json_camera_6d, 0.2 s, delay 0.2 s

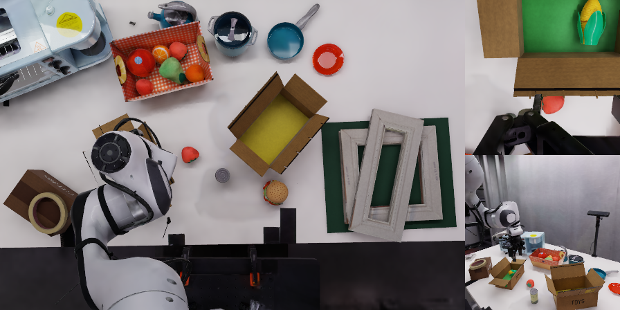R -207 10 978, 0 4 100, -44 -90 3, 76. Camera 1165, 2 -6 -100
{"arm": {"position": [-0.207, 0.010, 0.978], "rotation": [-0.899, 0.437, -0.021, -0.438, -0.898, 0.034], "gripper": 0.076}}

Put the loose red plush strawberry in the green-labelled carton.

{"arm": {"position": [-0.205, 0.019, 0.975], "rotation": [-0.893, 0.449, -0.041, -0.450, -0.892, 0.046], "gripper": 0.075}}
